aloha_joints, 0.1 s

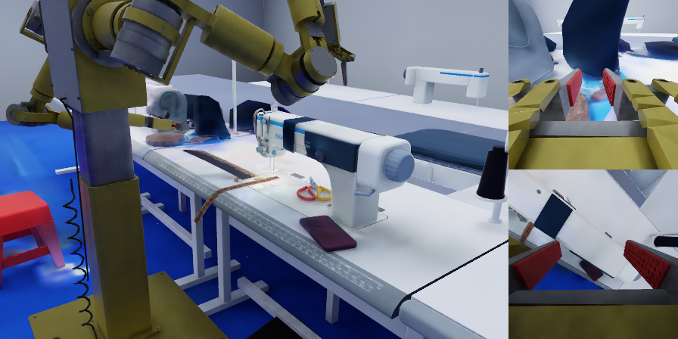R joints -29 76 -119 116 54 -143 -159, 464 -402 325, 26 -1 -97, 59 -79 16, 83. L joints -60 -71 141 -117 87 71 -91, 445 410 74, 92 30 -27, 31 -95 0, 32. Camera -337 -1209 476, 55 77 -32, 82 -58 0
[-1.054, -1.237, 2.469, -2.038, 1.523, 1.245, -1.584, 0.38, -0.508, 1.318, -2.073, 2.033, 0.939, -2.488, -2.767, 1.00]

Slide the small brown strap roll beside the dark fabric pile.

[-1.059, -1.234, 2.466, -2.033, 1.518, 1.243, -1.591, 0.40, -0.508, 1.318, -2.073, 2.033, 0.939, -2.488, -2.767, 1.00]
